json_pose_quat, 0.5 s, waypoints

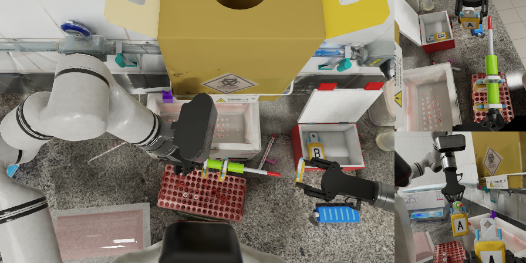R 222 -244 267, 31 92 -24, 94 -33 -8, 50. L 246 9 295, -8 -39 -92, -98 20 0, 8. Camera 149 5 845, 29 0 -96, 1 -100 0
{"right": {"position": [0.222, -0.244, 0.267], "rotation": [0.380, -0.657, -0.436, -0.484], "gripper": 0.050}, "left": {"position": [0.246, 0.009, 0.295], "rotation": [0.157, 0.618, -0.759, 0.129], "gripper": 0.008}}

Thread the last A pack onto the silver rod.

{"right": {"position": [0.207, -0.227, 0.279], "rotation": [0.408, -0.610, -0.457, -0.503], "gripper": 0.007}, "left": {"rotation": [0.157, 0.618, -0.760, 0.129], "gripper": 0.000}}
